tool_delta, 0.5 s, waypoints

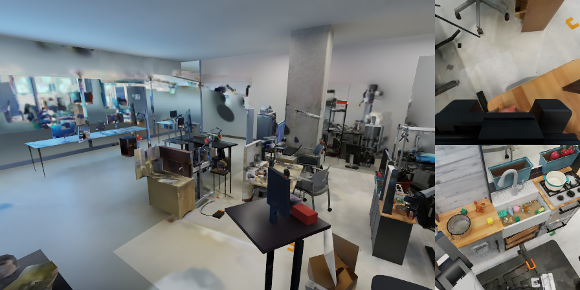R 2025 1289 1920, -35 90 -25, -53 3 85, 35. Camera 1475, 0 25 97, 100 0 0

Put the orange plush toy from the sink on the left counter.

R495492505502499502496
